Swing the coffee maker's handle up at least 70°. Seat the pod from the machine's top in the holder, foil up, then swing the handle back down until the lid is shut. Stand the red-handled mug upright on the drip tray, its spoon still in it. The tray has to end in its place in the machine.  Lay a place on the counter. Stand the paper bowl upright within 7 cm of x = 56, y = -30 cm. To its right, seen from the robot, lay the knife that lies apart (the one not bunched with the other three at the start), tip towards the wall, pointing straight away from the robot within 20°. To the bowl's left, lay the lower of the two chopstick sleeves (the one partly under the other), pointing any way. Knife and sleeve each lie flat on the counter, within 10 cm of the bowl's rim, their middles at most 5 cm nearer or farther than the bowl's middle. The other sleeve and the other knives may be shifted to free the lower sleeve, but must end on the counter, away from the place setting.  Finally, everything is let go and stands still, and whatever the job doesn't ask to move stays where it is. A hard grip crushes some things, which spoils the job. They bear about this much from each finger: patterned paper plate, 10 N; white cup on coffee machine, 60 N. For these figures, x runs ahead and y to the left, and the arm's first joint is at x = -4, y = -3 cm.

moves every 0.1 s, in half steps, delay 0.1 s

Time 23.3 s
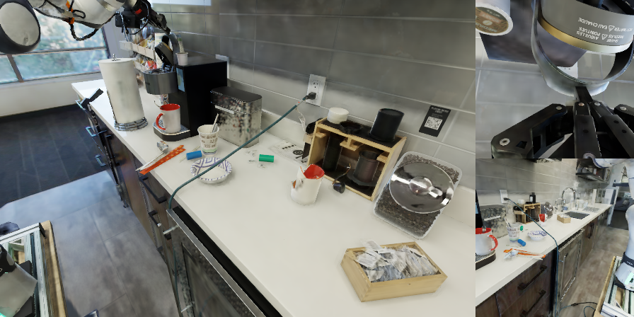C532 R429520532549561562422499563000e377507378

hold
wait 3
R501498477501500502530
R503496451501500502530
R511502414501486502540
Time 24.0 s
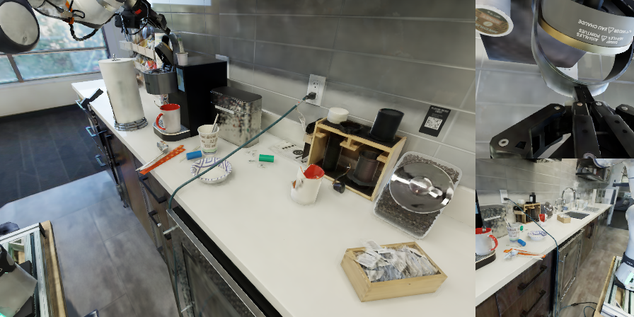C532 R429521532549561562422499563007e377506376

R519506386499472503540
R531520378495456504540
R528522394494456502538
R520526407494452500528
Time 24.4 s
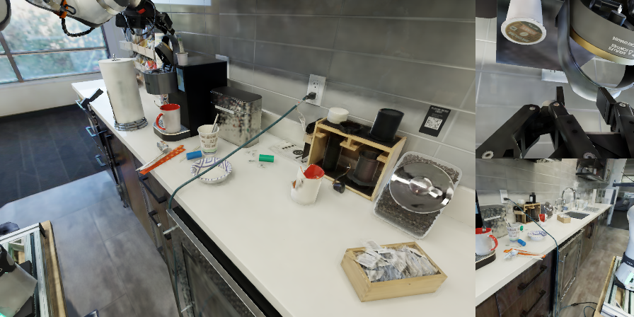C532 R434521520539562568415497552044e377497364

R508526430495456497519
R512530435497450497510
R527534434497448497500
R534534444499460496500
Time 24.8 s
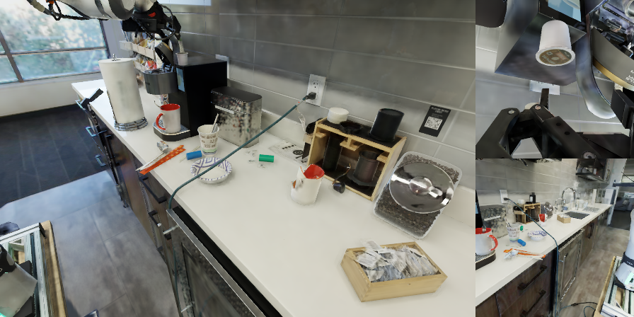C532 R438525509522565573405496531068e378492354

R540534455501474496500
R521524474499484496500
R501510491499490498500
R490498501499494498500
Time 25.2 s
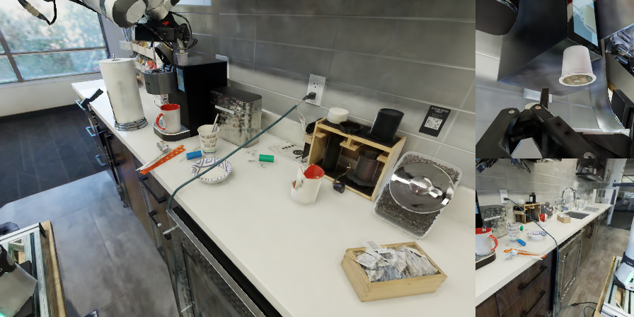C532 R444531502513565575402497520068e379491350

R489492504
R492490503
R497492503
R499494503
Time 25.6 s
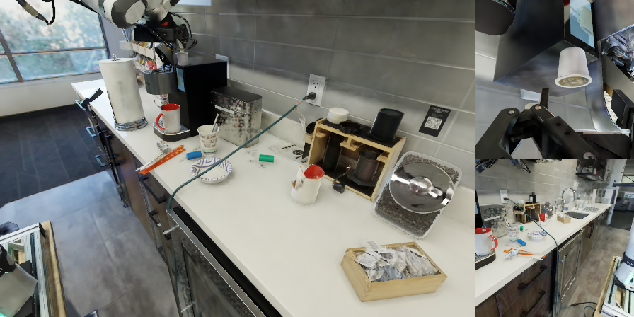C532 R443531502512565575402498518068e379491350

R501496502
hold
hold
hold
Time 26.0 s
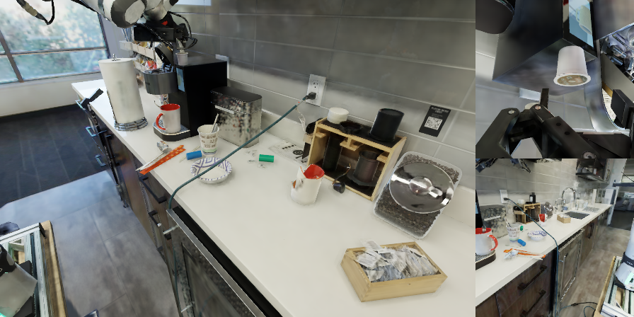C532 R443530502512564575402498517068e379491350

R503498503
R503498503
R503498503
hold
hold
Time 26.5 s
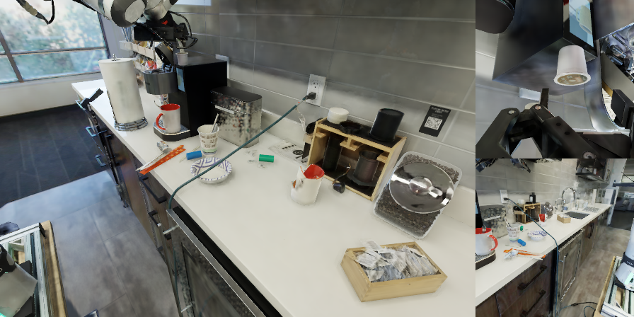C532 R443530502512565575401498517068e379491350

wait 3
R506510517500494500500
R508520531500490500500
R513532551500486500500
R513540565503484501500
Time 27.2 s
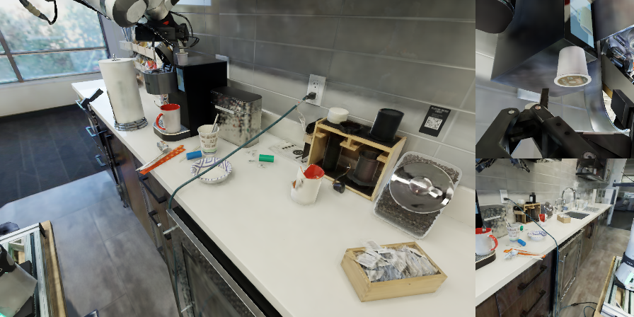C532 R443531503511565575401499515068e380492351

R511538566503486503500
R508534561505490503500
R504526551505494503500
R501518546504496501500
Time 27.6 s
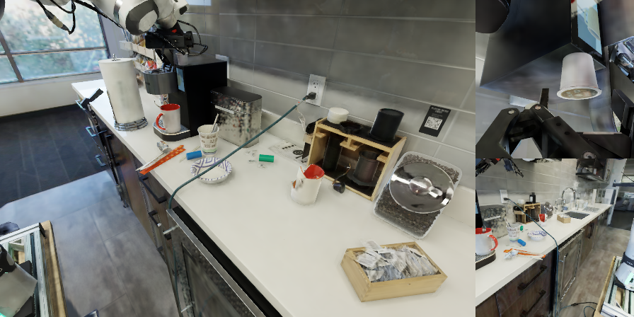C532 R445538510507566575400499510068e385496357

R498512539
R497508535
R496504527
R496500520
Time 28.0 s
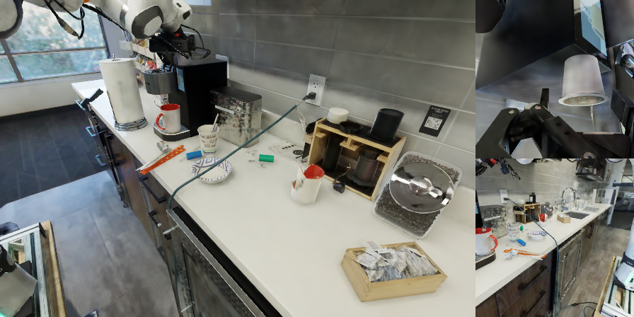C532 R446540514505566575400498508068e388498361

R497498516
R496498512
R497500511504500499460
R498500507502500499460
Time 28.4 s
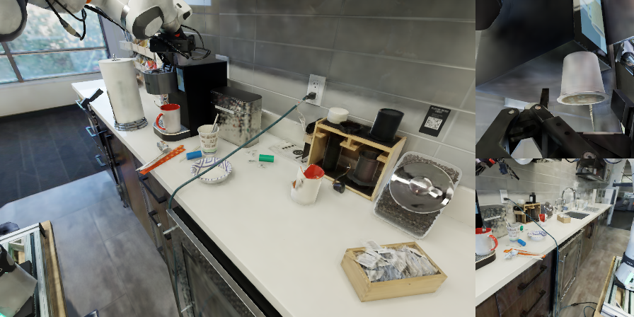C532 R445540515505565576400498508066e388499362

R501502504502500499460
R503500501500500500460
R504500499500500500460
R501500497500500500460
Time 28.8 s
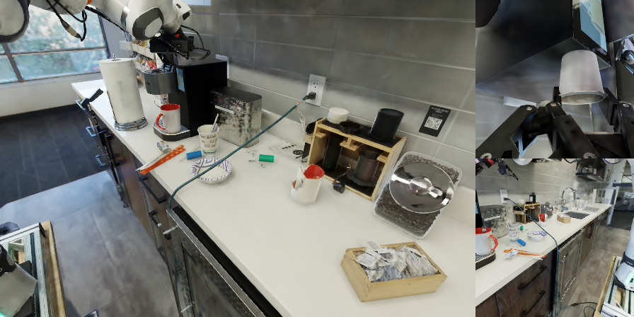C532 R445540516505565576400498508044e388499362

R501500497500500500460
R499500498500500500460
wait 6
R494482494
R490464489500504500490
R472462473500512500490
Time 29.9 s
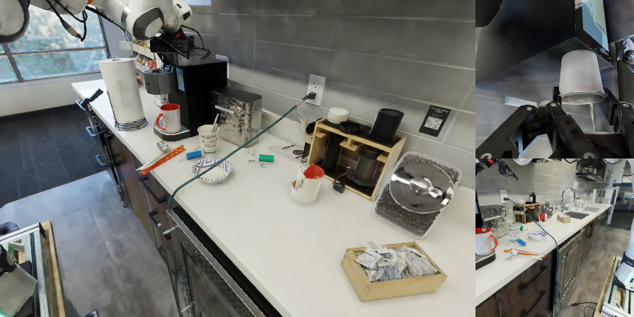C532 R445540516505564576400499508044e388499362

R454466456499522503490
R429480431499538503490
R407496411496550501490
R395508413496552501490
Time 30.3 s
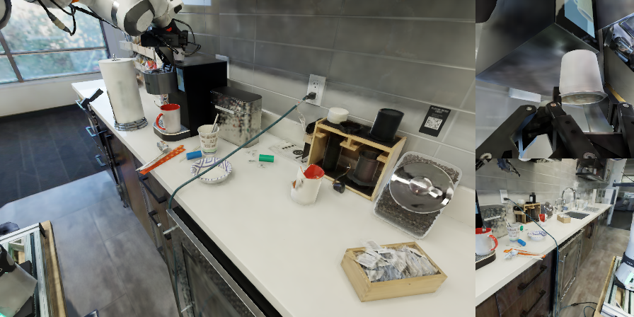C532 R440535514513563576402498518044e383496359

R411512424497540503490
R415514434499538503490
R444512447501530502490
R437516477501530502490
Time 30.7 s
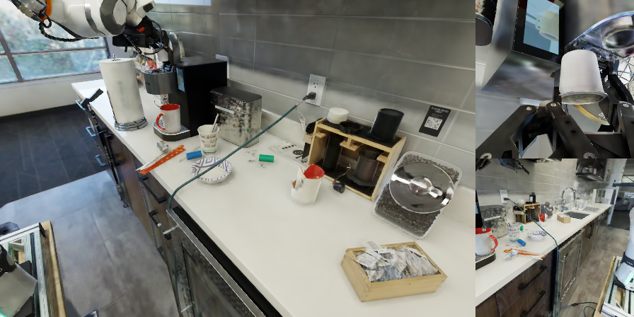C532 R426535507527565571407499536044e374490351

R424522506501528502490
R417526536501524502490
R418528559501522502490
R444522567501516502490
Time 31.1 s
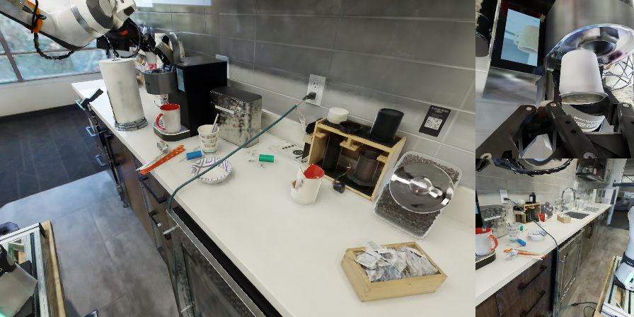C532 R414538508535564568411499546044e371490351

R470516567501512502490
R496508550500510500490
R508502531500510500490
R512498517499508498490
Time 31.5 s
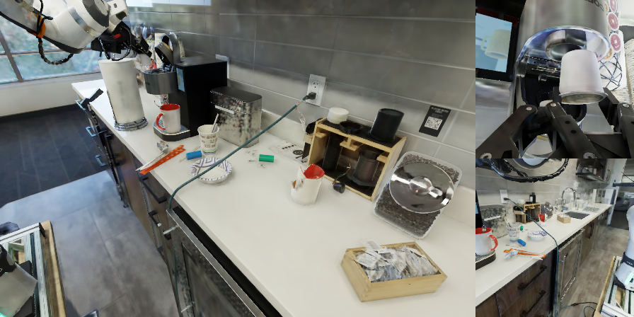C532 R407541516536565567413498549044e372492357

R509496509499508498490
R506496504499506498490
R505498503499506498490
hold
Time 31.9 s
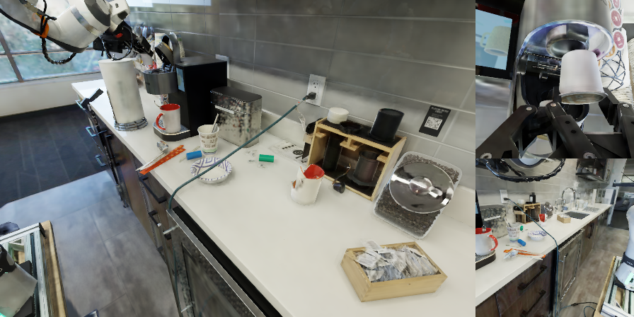C532 R408541517537565567413498550044e372493359

hold
hold
hold
hold
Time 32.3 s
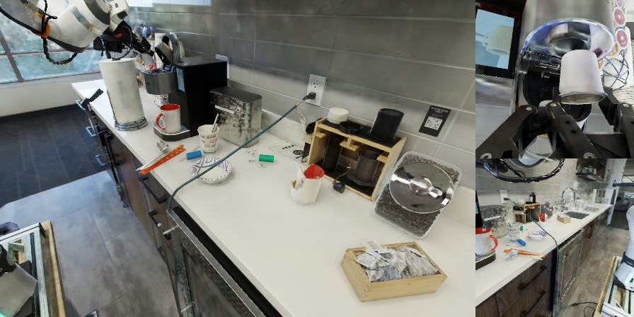C532 R409541517539565566414499552044e372493359

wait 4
R512506511
R524512522
R531522530
R535530535
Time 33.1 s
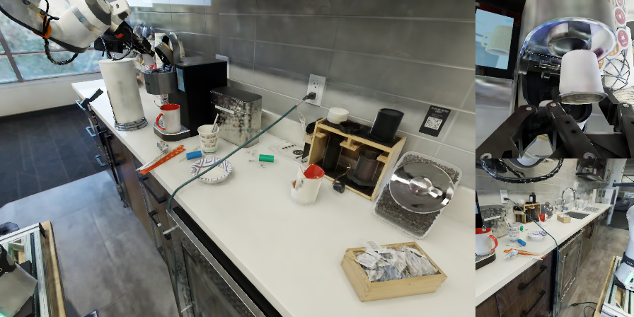C532 R410541518539565566415499552044e373494360

R527536531
R520540527
R511540522
R508540516
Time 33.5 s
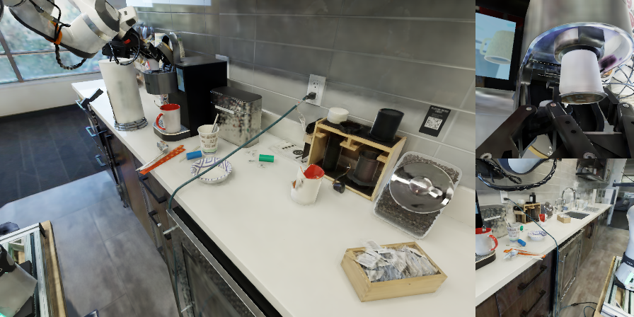C532 R414547521539566564415499553044e375497364

R506536513
R504544507
R502546506
R499536503
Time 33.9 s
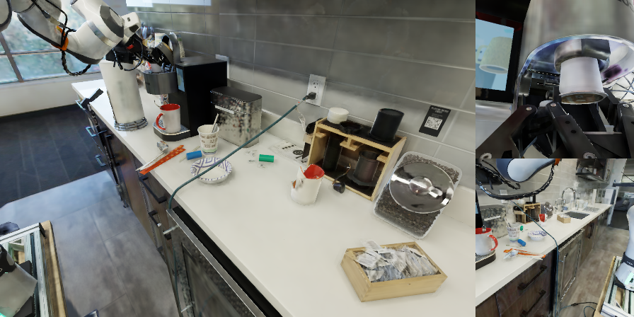C532 R415552523539565564415500552044e376498367

R496524499
R495514497
R494508496
R494504496
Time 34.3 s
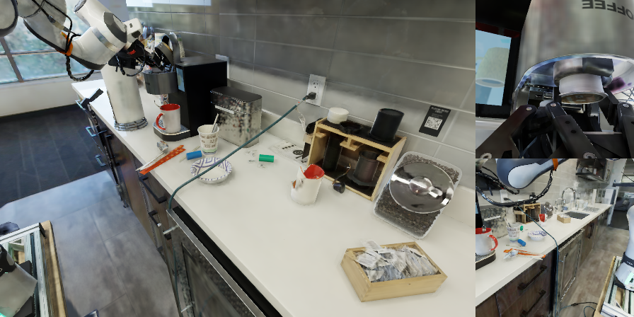C532 R415556524539566564415499552044e376499368

R494504496504498501518
R494502496504498501518
R494504496504498501518
R496504493502498499517
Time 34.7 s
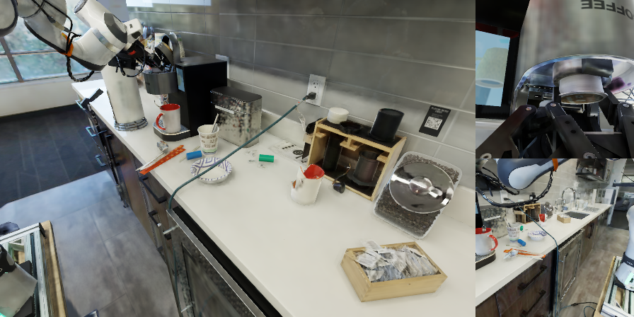C532 R415556524539565565415499552048e376499368

R496500493500498500509
R497498492
R497494492
R500494494
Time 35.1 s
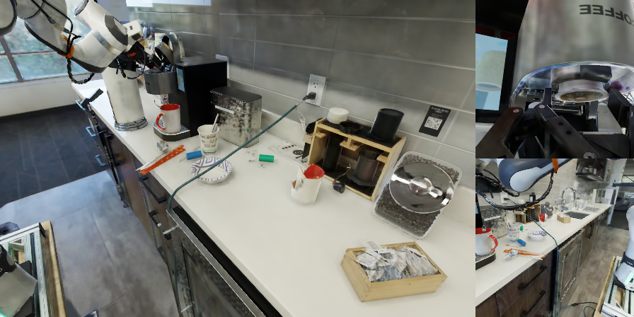C532 R415557524538564566414498551062e376499368

R500496494
R499498496
hold
hold
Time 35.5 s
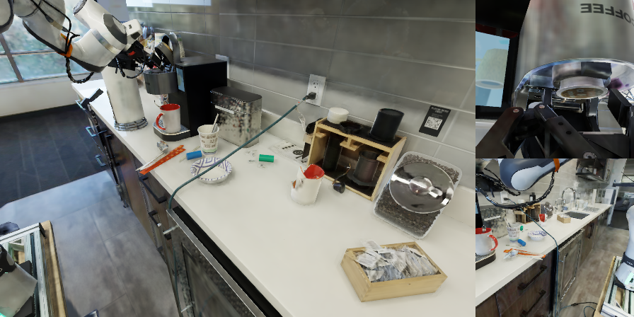C532 R414556523539564566414498551062e376499367

hold
hold
hold
hold
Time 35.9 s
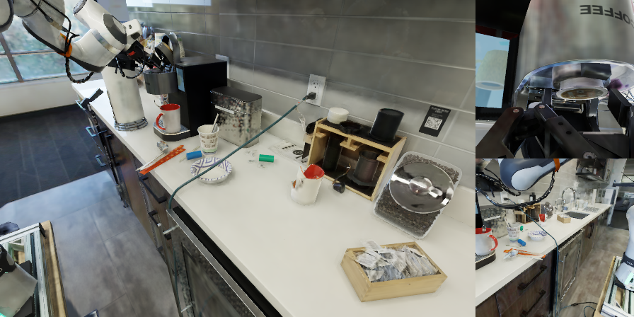C532 R414556523538564566414498552062e376498367

R492482488
R485462473
R481436456500498500500
R480420439500494500500
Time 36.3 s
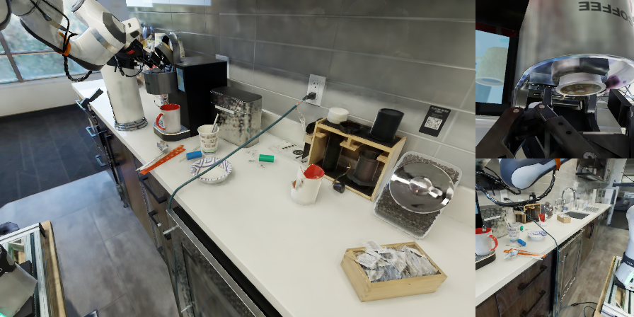C532 R414554522538564567414498551062e375497365

R502412423499480498460
R511436433499480498460
R530442433501472497460
R531460448503474497460
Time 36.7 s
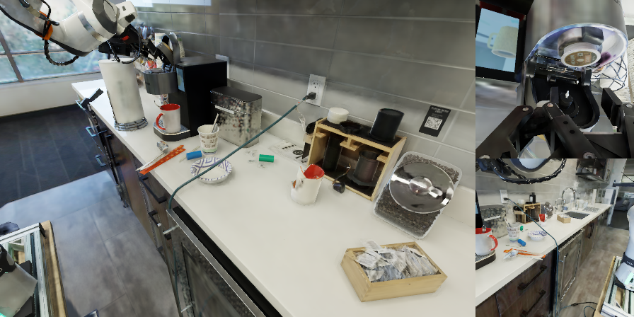C532 R413541514532564570410497544044e373492356

R537460460503470497460
R542458469505468496470
R548450473507466496480
R549446477508466493490
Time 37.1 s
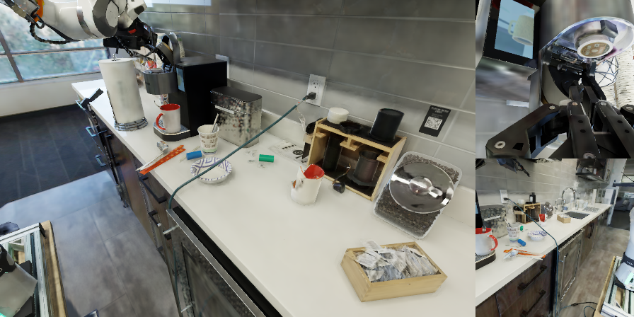C532 R419535508521564574405496530005e373490350

R568446503513460494500
R560456516511466494500
R585448546513458496500
R599446570516454497500
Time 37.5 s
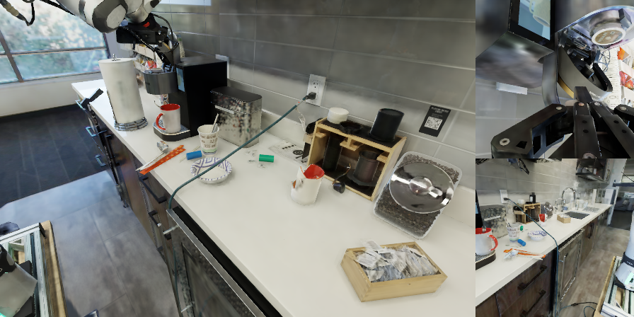C532 R427529506509560580401497513000e375490349

R613448591518452498500
R605474613517464501500
R587500629515476501500
R558520630511486503500
